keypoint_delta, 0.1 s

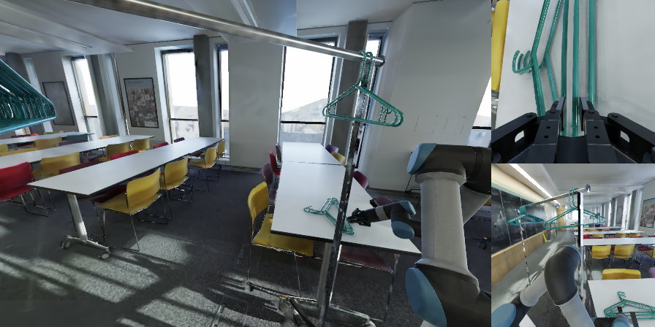R 647 642 963, -57 61 54, 66 74 -14, 16. Camera 681, 0 29 96, 100 -1 0

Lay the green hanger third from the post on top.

R513484487
